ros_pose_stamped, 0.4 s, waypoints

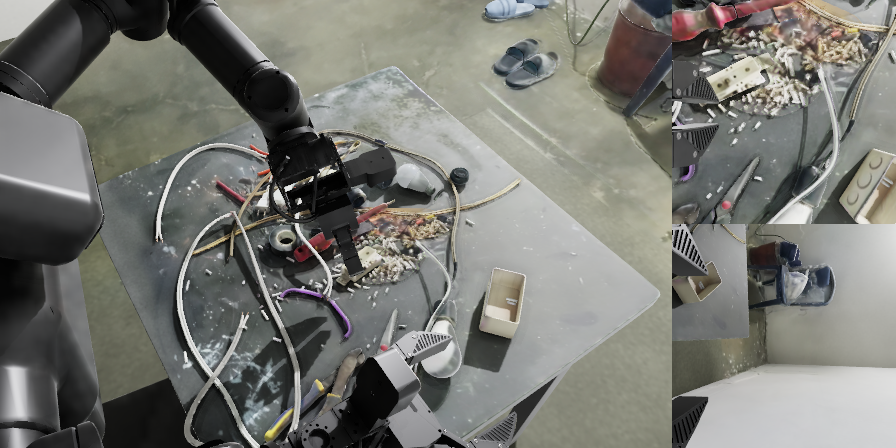R 476 -225 232, 94 16 -29, 16 -99 -2, 108. L 445 84 74, 21 -12 -97, -13 -99 9, 21. Camera 183 -428 897, 26 57 -78, 92 -40 1
right_pose: {position: {x: 0.4763, y: -0.2246, z: 0.2319}, orientation: {x: -0.800, y: -0.059, z: -0.594, w: 0.054}}
right_gripper: {position: 0.1078}
left_pose: {position: {x: 0.4450, y: 0.0838, z: 0.0736}, orientation: {x: 0.991, y: -0.062, z: 0.110, w: 0.053}}
left_gripper: {position: 0.0211}

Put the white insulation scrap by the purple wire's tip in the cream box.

left_pose: {position: {x: 0.3394, y: 0.1268, z: 0.0713}, orientation: {x: 1.000, y: -0.021, z: -0.001, w: 0.000}}
left_gripper: {position: 0.0220}
